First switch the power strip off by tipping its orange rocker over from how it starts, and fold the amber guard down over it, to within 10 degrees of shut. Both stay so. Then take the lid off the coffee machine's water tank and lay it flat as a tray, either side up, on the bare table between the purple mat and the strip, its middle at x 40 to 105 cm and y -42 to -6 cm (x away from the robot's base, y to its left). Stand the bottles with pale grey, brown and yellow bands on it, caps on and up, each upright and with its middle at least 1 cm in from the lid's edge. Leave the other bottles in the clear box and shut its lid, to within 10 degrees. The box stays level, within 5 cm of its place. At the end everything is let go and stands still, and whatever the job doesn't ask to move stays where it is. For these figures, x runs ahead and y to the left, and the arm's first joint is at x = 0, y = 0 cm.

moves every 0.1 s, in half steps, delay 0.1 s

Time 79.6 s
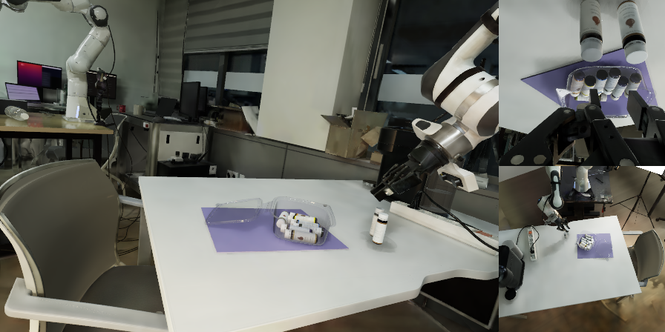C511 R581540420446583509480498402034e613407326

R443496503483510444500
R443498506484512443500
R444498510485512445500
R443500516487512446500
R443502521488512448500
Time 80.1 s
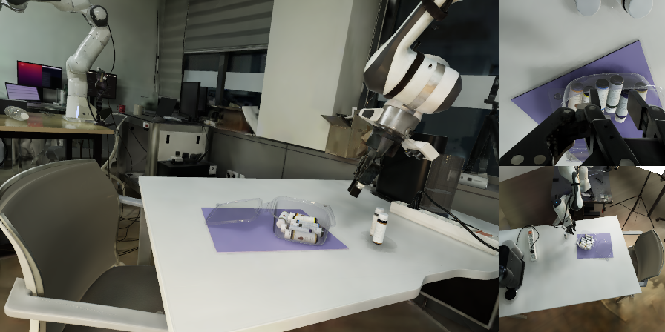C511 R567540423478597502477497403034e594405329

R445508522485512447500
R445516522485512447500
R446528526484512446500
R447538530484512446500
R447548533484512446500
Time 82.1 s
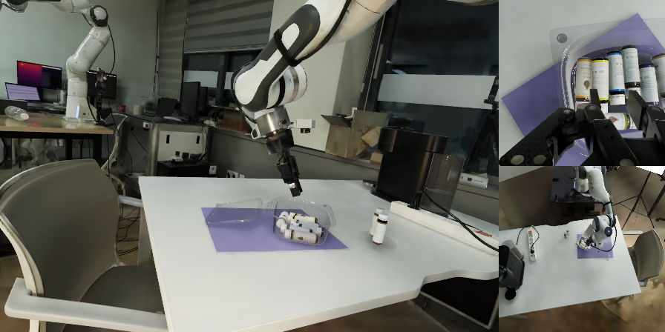C511 R539549433545588484469499405034e555440344

R517516499499508493500
R516514497501508494500
R515514496501506494500
R512516495499504496500
R507512496
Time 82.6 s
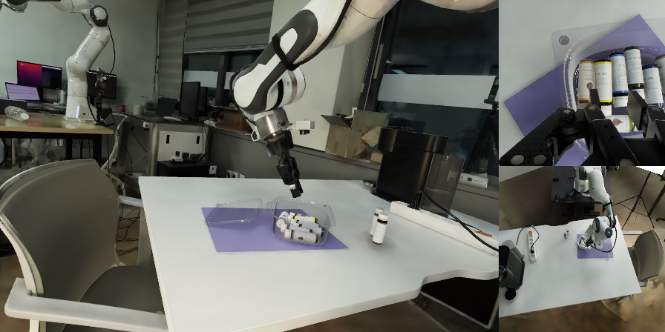C511 R541550433547586483467500406034e555442344

R504508499
hold
hold
R496496498
R495498497
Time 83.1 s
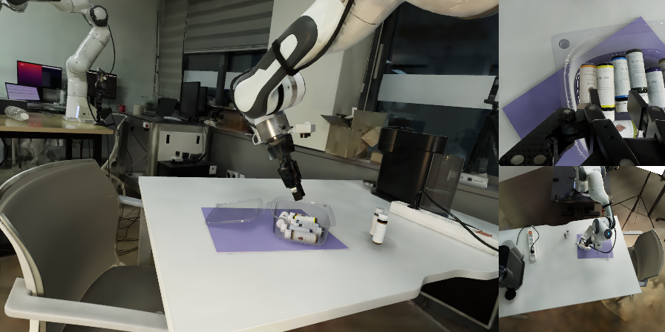C511 R542551433548586483466500406034e555444345

R497498497
R499498496
hold
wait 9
R515504493498498494500
R527510488497496490500
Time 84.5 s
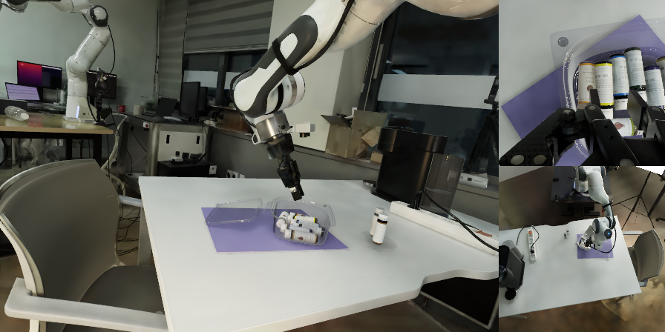C511 R542551433548586482466499406034e555444345

R535516486494494484500
R540520485495494481500
R544522487495492478500
R544526490495492478500
R536530494496492480500
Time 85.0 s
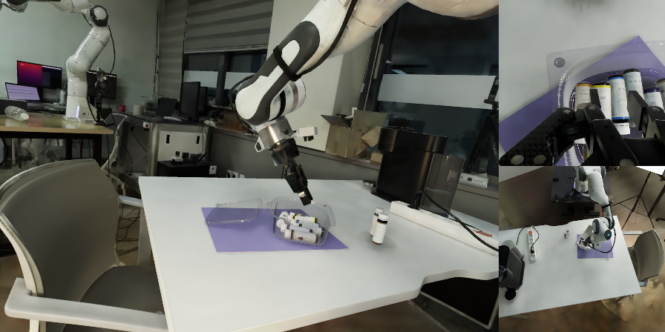C511 R549553429556580480469499405034e555444345

R529534497496492483500
R518536503500494487500
R511536507501496492500
R505528509501496494500
R501526514
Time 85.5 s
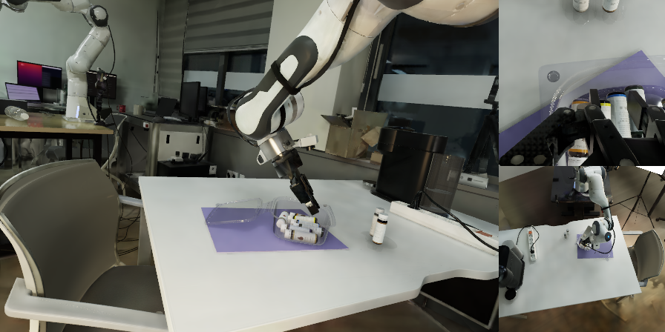C511 R553558427562576479471498404034e554447345

R498526517
R497526518505496496500
R495528519506496498500
R495530522506496498500
R493532524506498498500
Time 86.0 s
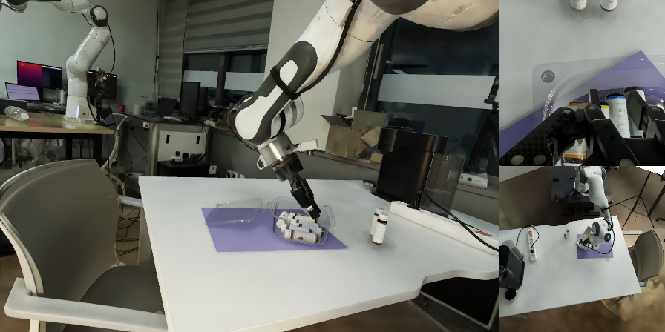C511 R553560426562575479471497404034e554449345

R495528525506498498500
R493524526506498498500
R493520524506498498500
R492516522504498499500
R494516521504498499500
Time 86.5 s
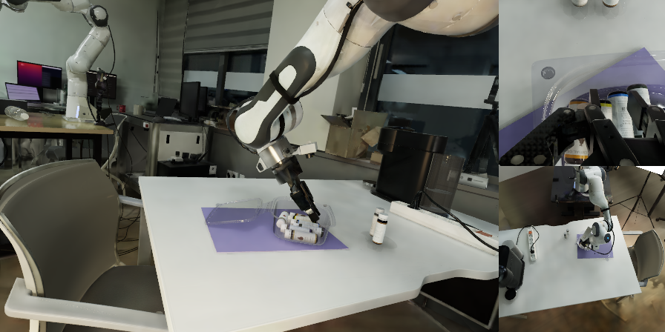C511 R553561426562575479471497404034e553451346

R494516521
R494514518
R491510515
R490506510
R492506506
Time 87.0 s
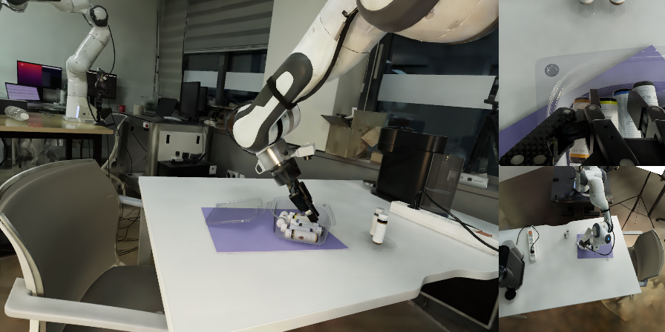C511 R553563429564574481472500404034e552453346

R496504501
R497504500
R497504497
R497504497
R498504501
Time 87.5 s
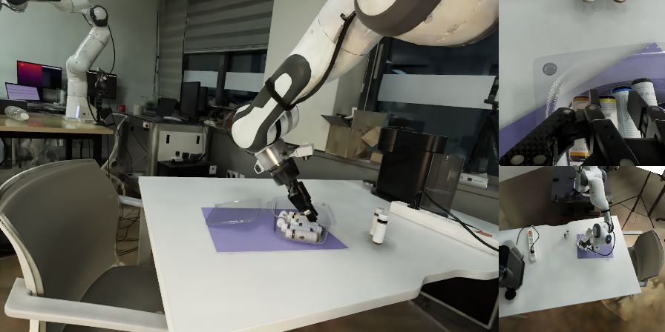C511 R553563429564575481472500404034e552454346

R499504506
R501504507500500503466
R502504509500498503466
R501506504498498501469
R502506499497498503479
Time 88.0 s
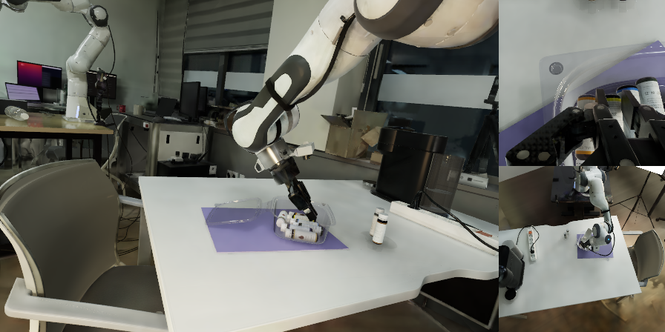C511 R553563431563575482472501404020e552455346

R502504496497498503480
R502504496497500503480
R502504496497500503480
R502504496
R502504496
R502504496
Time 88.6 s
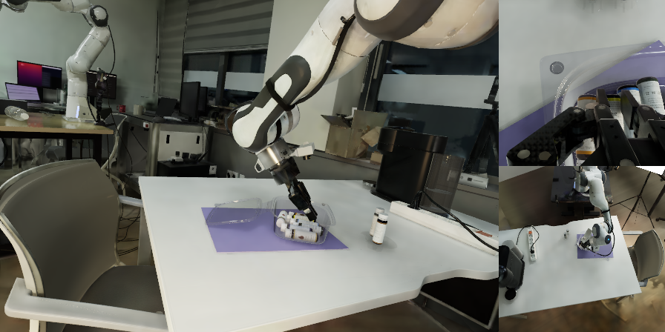C511 R553563431563575482472500404020e552455346

R502504496
R502504496
R502504496
R502504496
R502488496
R500472497
R502442496
R503414495500500503490
R512400493504500517490
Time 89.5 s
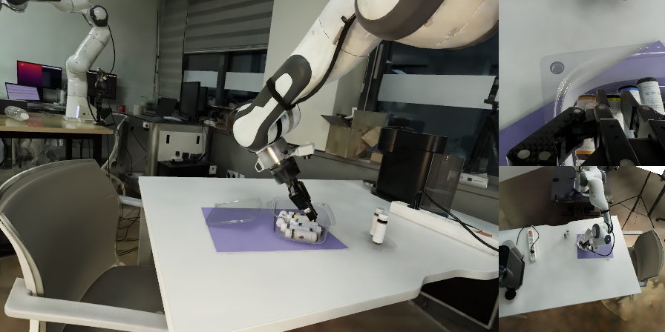C511 R553560432562577482473500404020e555449346

R520394483508500532490
R528406474510500544490
R535416461509498549490
R539428450511498551490
R535438442511498551490
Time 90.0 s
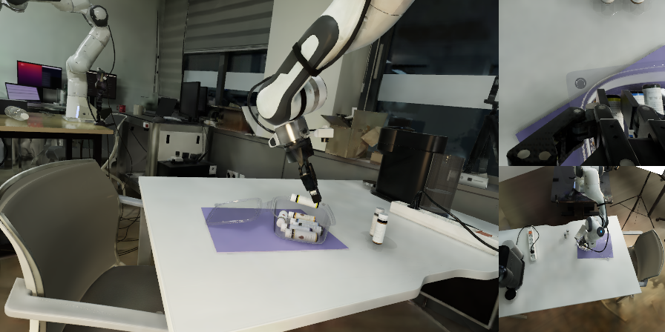C511 R557550436539592489473500404020e564431343

R531442440511496551490
R528444440511496551490
R528444443514496551490
R531444446514496551490
R535446448514494551490
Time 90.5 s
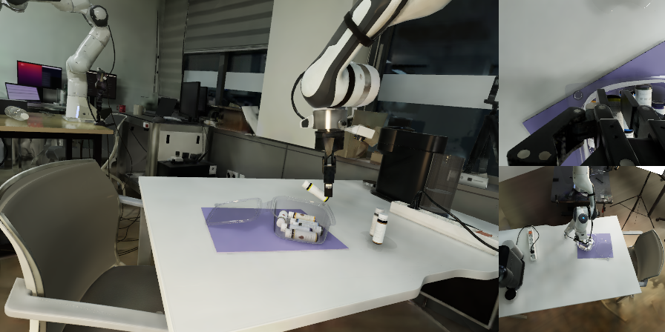C511 R562545433505600497474499403020e581415337

R538448448514494548490
R542452450514494548490
R545456450514494548490
R550460451514494548490
R557466453515494547490
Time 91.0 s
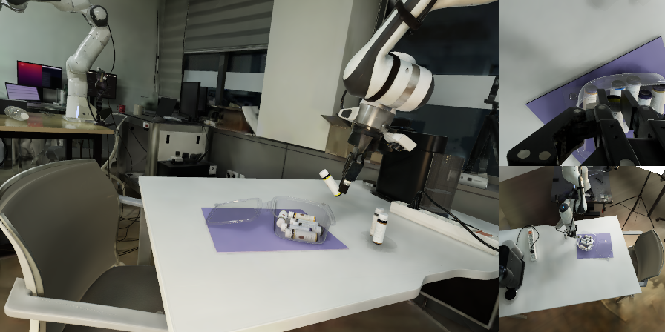C511 R571541429471596505476498403020e598408332

R567474452514494545490
R574480452514494545490
R578486454513492547490
R577492452511492548490
R549494465508492535490
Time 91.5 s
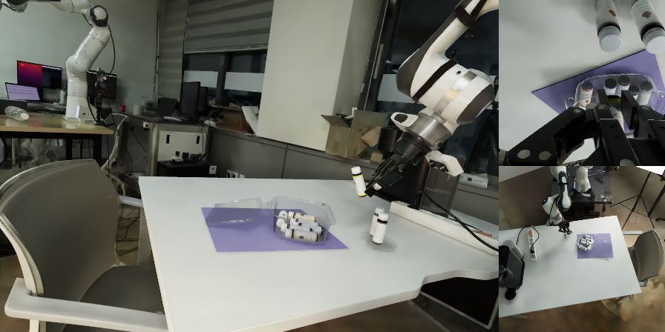C511 R588540423444582513477499403020e616408327

R547498469508492538490
R545496473507490540490
R529492481507490533490
R540504485508492538490
R544516484509494542490
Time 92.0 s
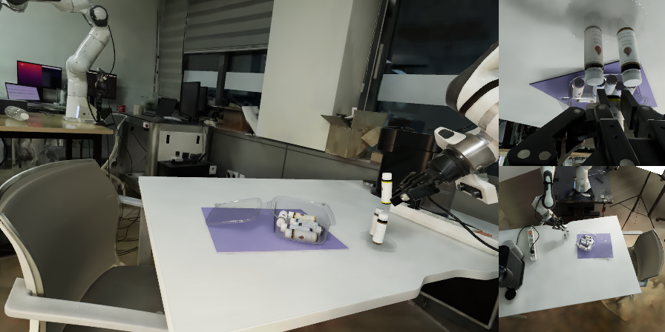C511 R598542418428568515479499402020e631416325

R530542489510494541490
R519564495509494536490
R503554500506494526490
R485552504502494519490
R479544507502494512490
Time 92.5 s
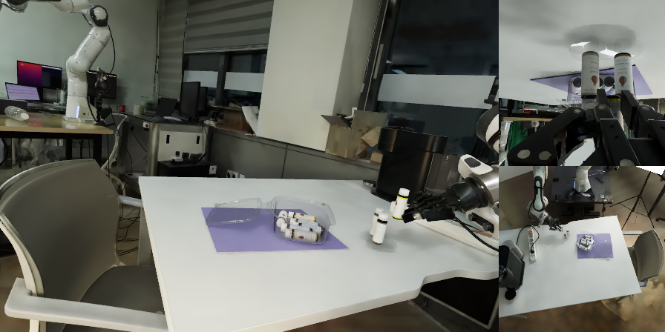C511 R603553417418554518479500402020e642427326

R481532502501492507490
R483526501500492503490
R486524499498492501490
R486522496499492498490
R489520493499492498490
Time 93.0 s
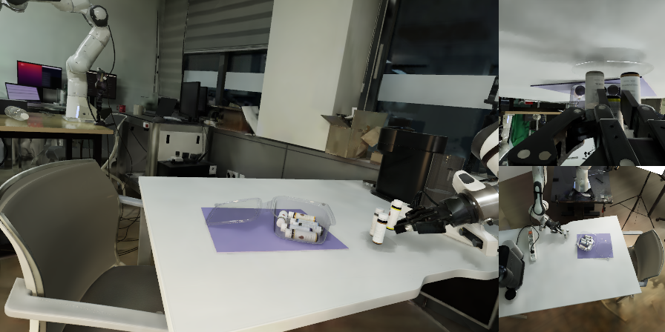C511 R600559418415550518479500402020e644436328

R492516491497492497490
R495516491499492496490
R498518491499492496490
R497520490498492494490
R497522490498492494490
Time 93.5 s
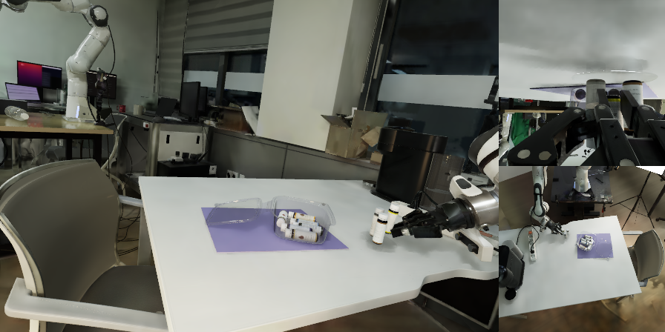C511 R600562419415549519479500402020e645439329

R497518490498492494490
R498512488498492494490
R500508490498492494490
R500504490498492494490
R498504488498492494490
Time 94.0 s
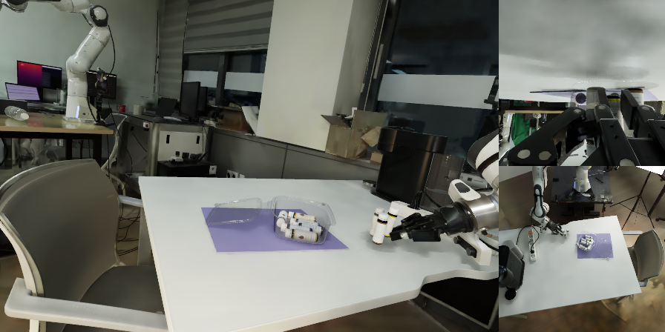C511 R600564419415549519479500402020e645440330

R498504488498492494490
R497502487498492494490
R498498488498494494490
R501494489497494497490
R504492492
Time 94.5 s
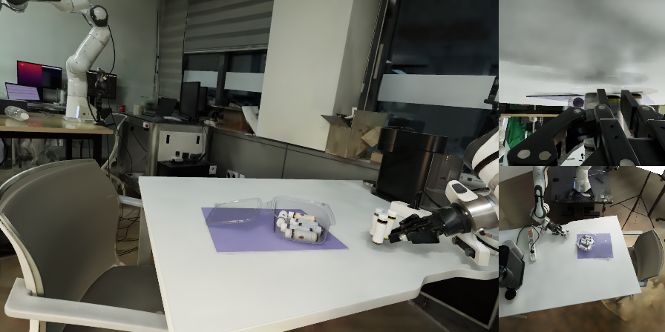C511 R599565418415551516481500402020e644440331

R504490492
R502492493
R499496493
R498498494
R496500495
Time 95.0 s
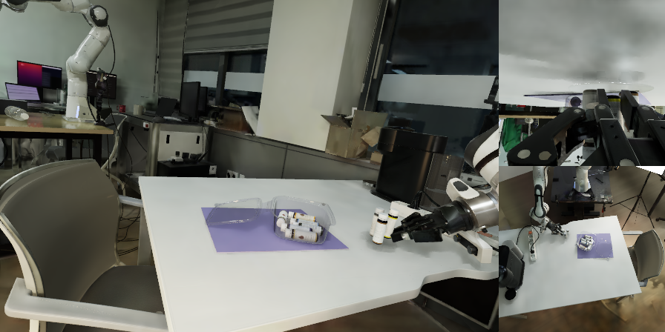C511 R600564418416551515483501401020e643439331

R497500497
R497500497
hold
hold
hold
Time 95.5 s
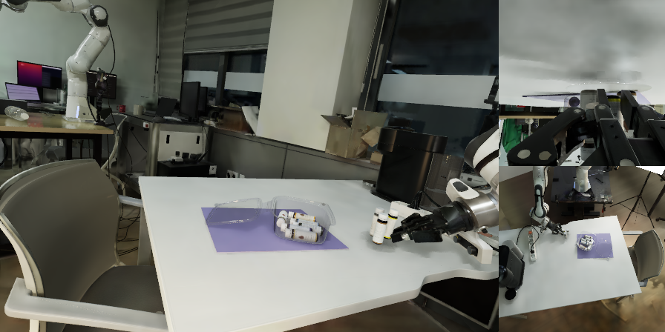C511 R600564417415551515483499402020e643439331

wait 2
R501504502
R500510503
R500510503
R500510503
R500510503502502499515
R500510503502502499515
R500510503502502499515
R501508504502502499507
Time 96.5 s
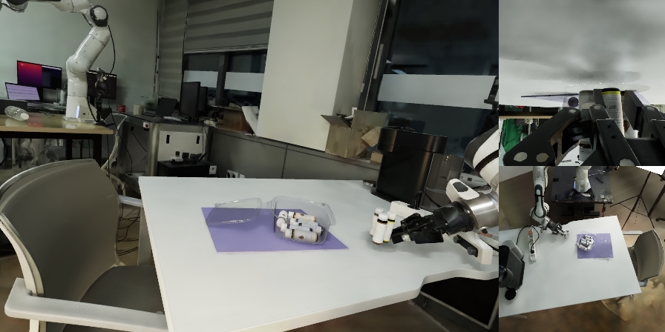C511 R599564417415551514483499402035e643439331

R501508504
R501506504
R500504503
hold
R498500504
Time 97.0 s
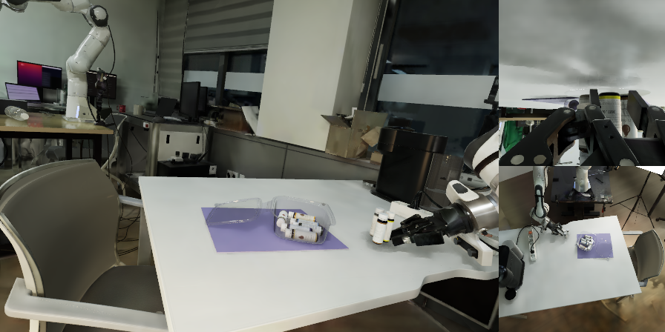C511 R600565417416552515482499402034e644439331

R498500504
hold
R516496500
R532492497
R545474494
R553456492500498497500
R541418490499496493500
R524384488495494488500
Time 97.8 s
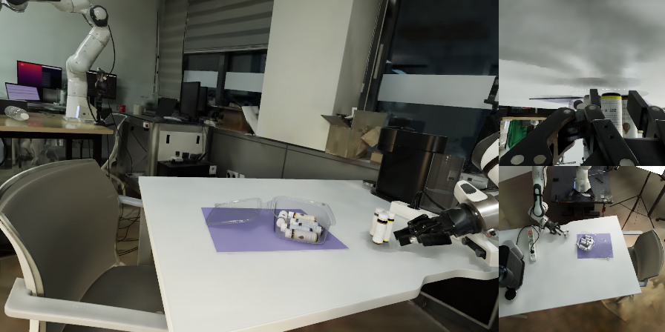C511 R607562418417553518480502402034e643434329

R482374481491496474526
R445376471484496462526
R416404461482500453523
R402430454480502447514
R421454454483502454506
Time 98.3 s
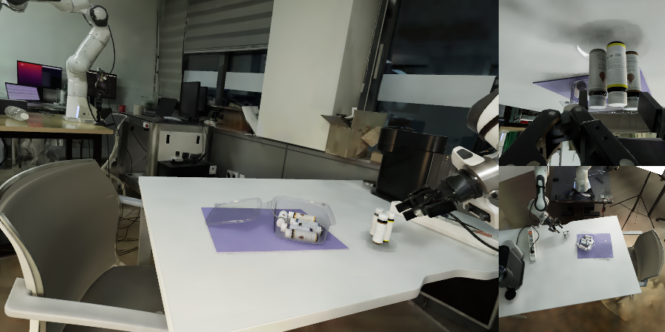C511 R599546418427567515481502402060e634419326

R426462455484504456500
R433464459487508456500
R448468465488508463500
R441464466487508459500
R438460468487506456500
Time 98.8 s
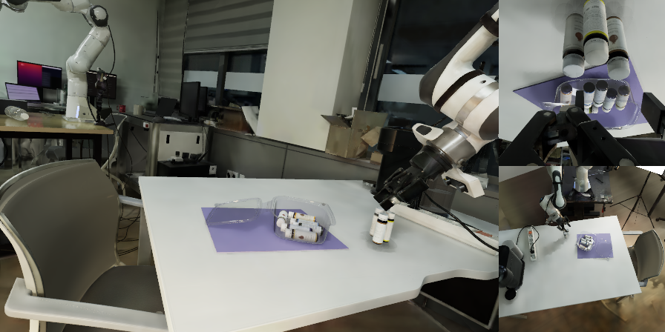C511 R582543414447584511480499402060e614405324

R449464472488506461500
R441460473490508456500
R440458474492508455500
R451462475493508460500
R442462477497510461500
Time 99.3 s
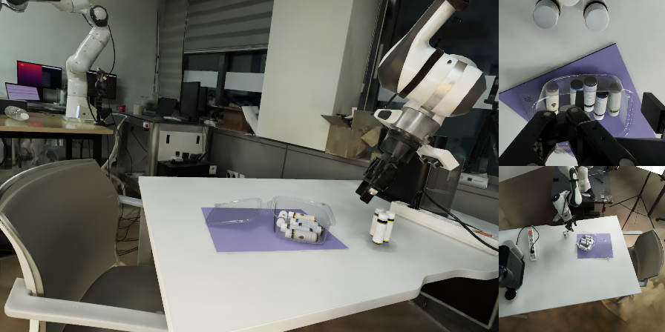C511 R568539411468595506479499402060e599399322

R438464478501510460500
R442468480502510462500
R432472481511510463500
R428476482516508463500
R436480483517508468500
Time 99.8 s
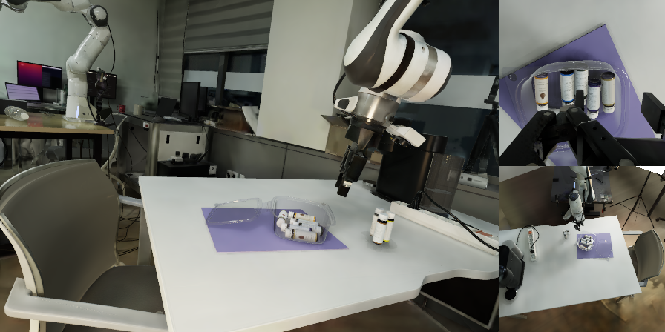C511 R554537408491599510478508403060e586397318

R432484481524506470500
R430488485533506470500
R449488488528506477500
R442494486533506480500
R438496491539504481500
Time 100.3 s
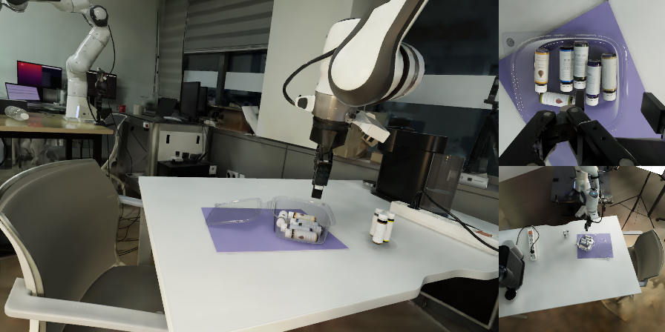C511 R540538405507596527482528406060e573397315

R434502495545502479500
R445504496534502485500
R436508501537502485500
R431506513543502483500
R423508520550500479500
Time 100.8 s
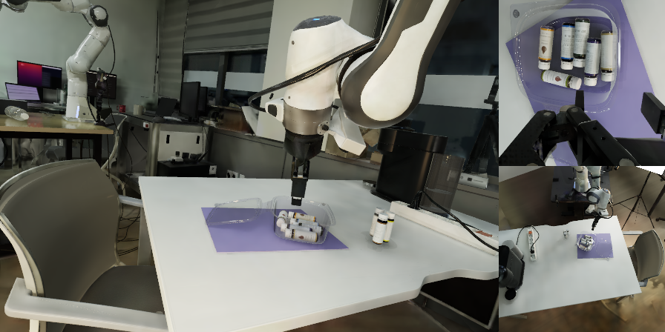C511 R530541400515588545489546412060e561399311

R413508520555500475500
R407508522558500476500
R404506525561498476500
R402504526562498478500
R406518531557496479500
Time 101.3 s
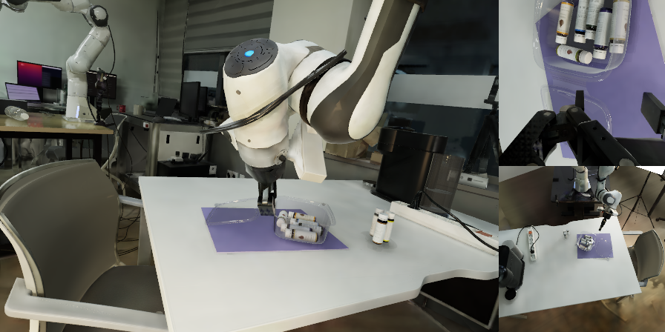C511 R515546398526568568501571429060e544407307

R414528534551496484500
R434524536541498490500
R458528543529498494500
R473526546522500498500
R481520547517500502500
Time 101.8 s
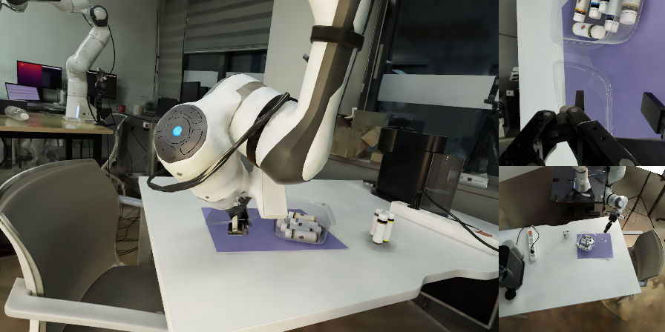C511 R505555400530552580510582444060e530420305

R483512542515500503500
R485508538513500503500
R486504533511502504500
R486502530511502504500
R486502527511502504500
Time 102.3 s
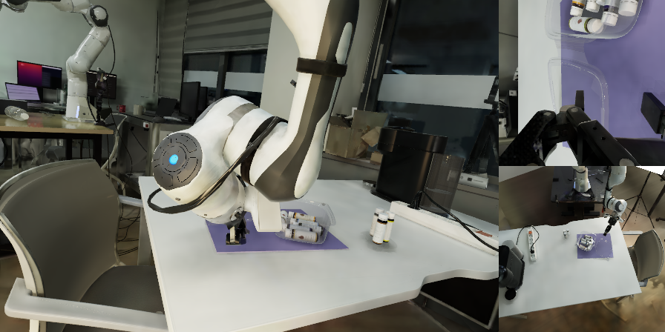C511 R505559403530550581511583445060e527425307

R488502526509500505500
R488504526509500505500
R486500524509500505500
R487494521509500505500
R484490518508500504500
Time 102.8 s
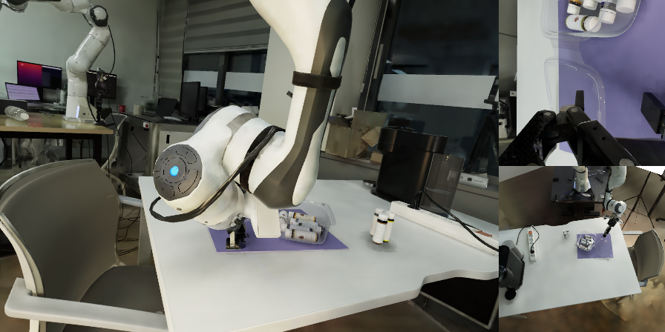C511 R506562405530549582511583446060e526428308

R484488516507500505500
R484486516507500505500
R486484514507500505500
R489486515507502505500
R495490509507502502500e496502495
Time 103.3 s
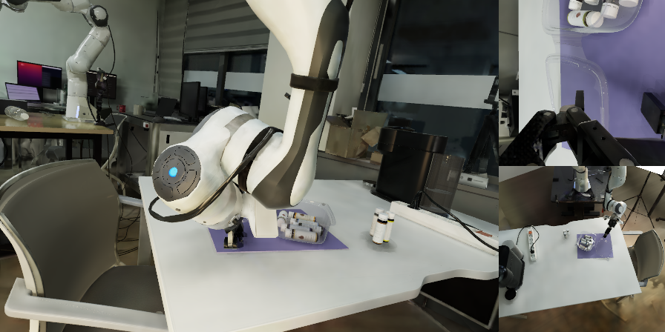C511 R504561406529548583509584447060e526428308

R498494504e495502494
hold
hold
hold
hold
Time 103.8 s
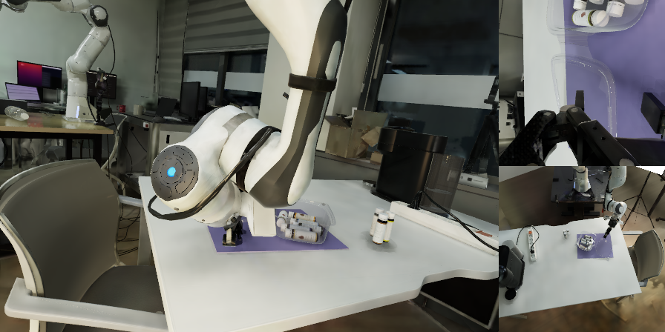C511 R504560407529547583508585449060e526429308

hold
hold
hold
R503498503
hold
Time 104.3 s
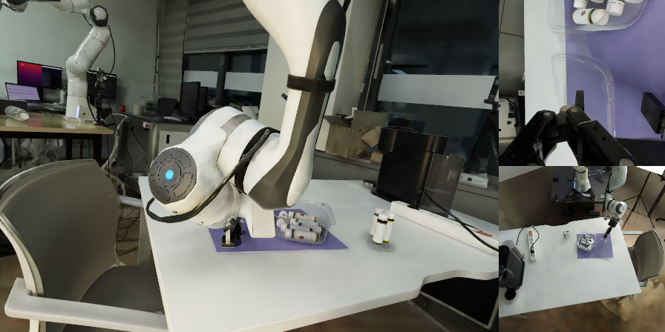C511 R504560407529546584509586449060e525429308

hold
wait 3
R502502509
R504504520
R505504532
R505508537
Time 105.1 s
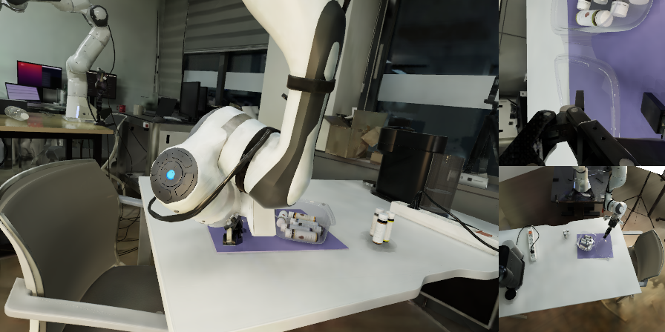C511 R504559410530545584509586451060e525430308

R505512540
R503512541
R502514543494498499500
R502512543494496499500
R500512531493496498500
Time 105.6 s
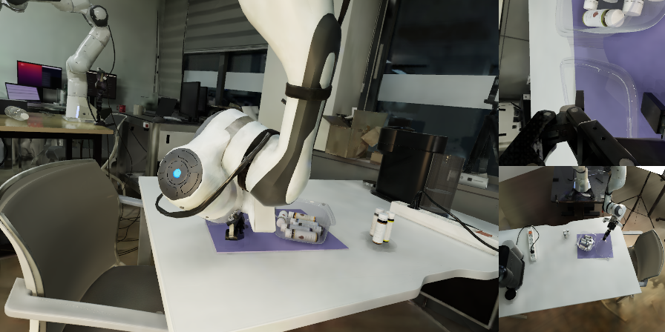C511 R505560416530545584507587451060e525432310

R499510521493496498500
R495498512497500505500
R489488506500504513500
R490476503503510526500
R494464499506518536500
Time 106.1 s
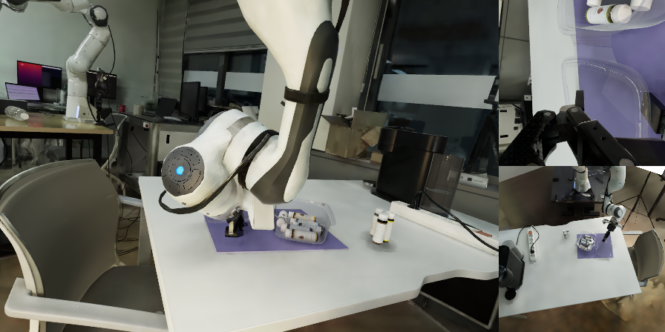C511 R504559418530545584500588453060e526432312

R502456496510522544500
R509452492510524546500
R517452486511526548500
R524454482511526548500
R526456478511526548500
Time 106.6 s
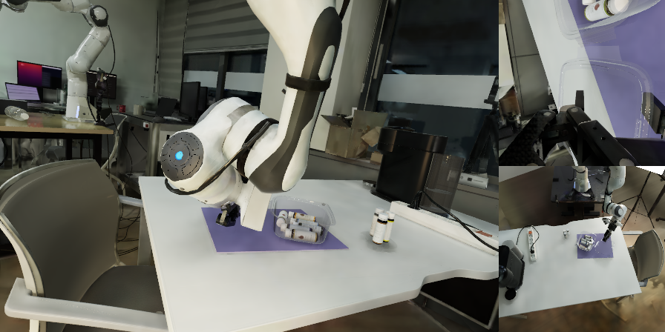C511 R504553420530545584472588463060e527429311

R529458476511524548500
R531460475511524548500
R532462473511524548500
R534464475511522548500
R534466475513522547500
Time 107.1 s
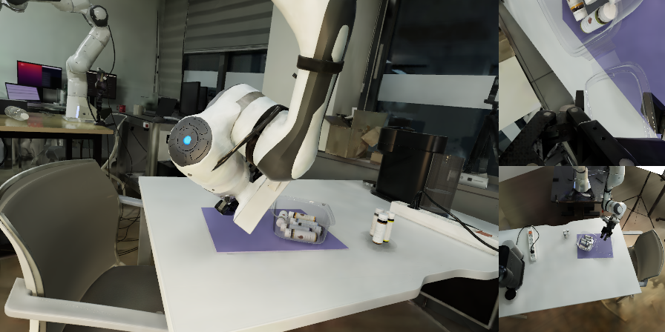C511 R508548418531545584441578479060e530424310

R534468475513522547500
R534470475511522548500
R534472475510524546500
R535472476507524546500
R535476476503526544500
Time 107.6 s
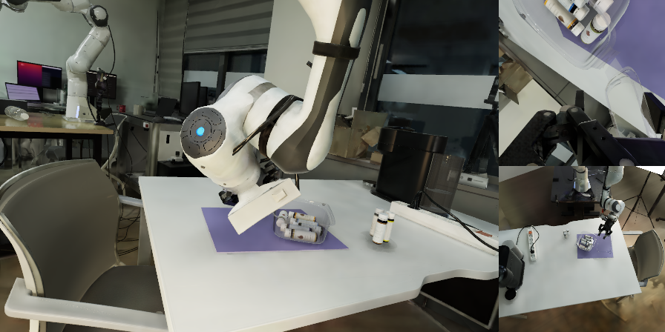C511 R513545416531546583419559498060e532419309

R536480478499528545500
R536484478493532545500
R539488478490536545500
R539490478487536544500
R539490478487536544500
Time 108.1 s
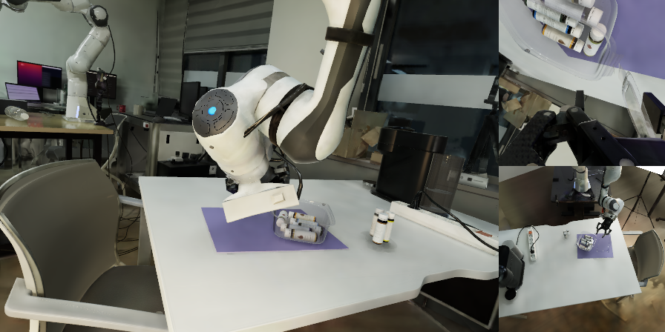C511 R518544415534555576407533517060e537415310

R538492477487536544500
R536492475487536544500
R535494474489536546500
R534494472489538546500
R534494472493538545500
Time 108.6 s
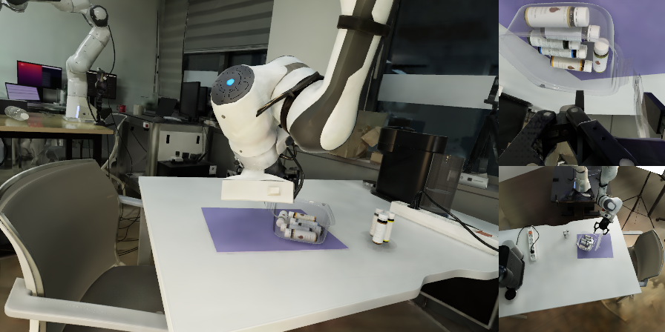C511 R523545415534567566408509538060e542411312

R535494474494538544500
R537496472499538543500
R537498472500540541500
R538498474502540540500
R539496475502540540500
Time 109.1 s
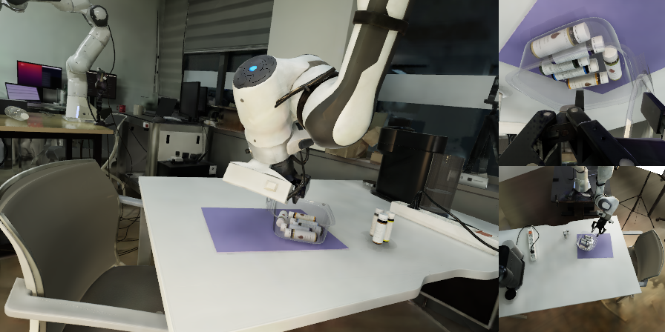C511 R529546413532573560421486559060e546409314

R539498478502540540500
R539498478502542540500
R539500478502540540500
R536502478501540538500
R531502472500532531500
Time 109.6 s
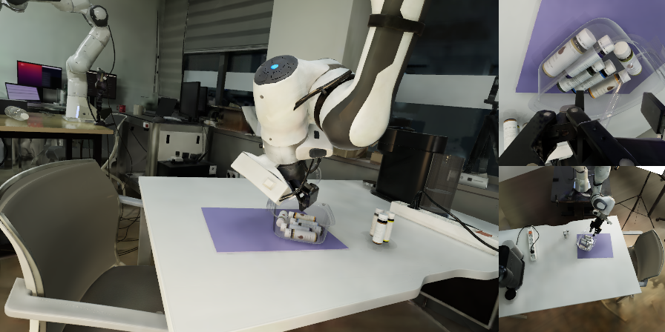C511 R536548412529578555443468576060e547408314

R529502466499526524500
R517498455498516517500
R505498447499510508500
R497500440499504506500
R496500439e462498441
